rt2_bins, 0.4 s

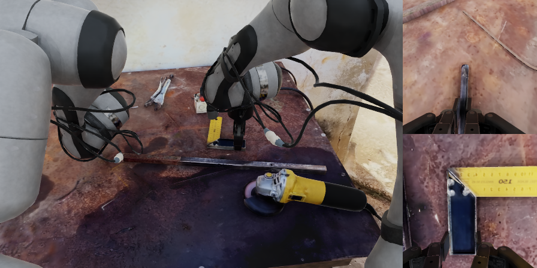R 561 -132 16, 0 0 -100, 98 -22 0, 39. L 690 343 21, 53 19 -83, 35 -94 1, 13. Camera -173 31 710, 75 -5 -66, -9 -100 -3

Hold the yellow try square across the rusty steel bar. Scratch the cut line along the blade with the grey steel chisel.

0 128 128 128 128 128 128 255 128 128 126 128 128 128 255
